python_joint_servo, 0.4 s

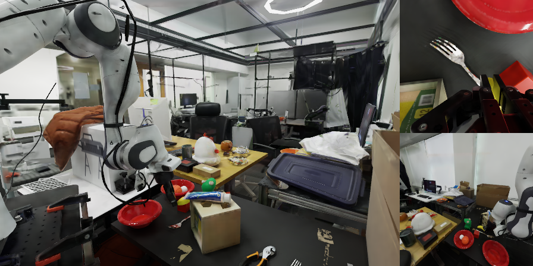R joints 25 50 -12 -131 -7 195 44, 519 103 85, 26 -4 -96, 34 94 5, 11. Camera 205 -571 519, 55 82 -19, 83 -56 -2
arm.servo_j([0.429, 0.870, -0.203, -2.283, -0.115, 3.397, 0.765])
arm.gripper.move(0.011)

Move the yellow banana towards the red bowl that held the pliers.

arm.servo_j([0.423, 0.801, -0.184, -2.312, -0.174, 3.265, 0.724])
arm.gripper.move(0.000)
